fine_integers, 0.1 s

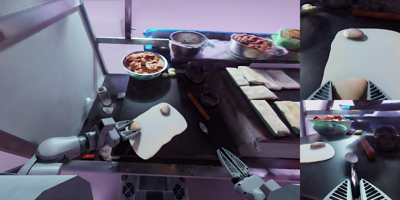R 207 -308 26, 92 33 -23, 33 -94 0, 15. L 322 118 29, 55 -65 -53, -76 -65 0, 53. Base. Head 0 50. Camera 53 23 580, 64 2 -77, 3 -100 0
20685,-30758,2621,-22767,-3953,-18062,1477,32155,11838,2921,22131,-10226,12315,5321,0,0,0,0,8778

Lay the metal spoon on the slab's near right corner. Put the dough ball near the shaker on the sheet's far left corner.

20753,-30821,2228,-22752,-3940,-18091,1251,32134,11898,2372,22136,-10295,12276,5136,0,1,0,0,8780
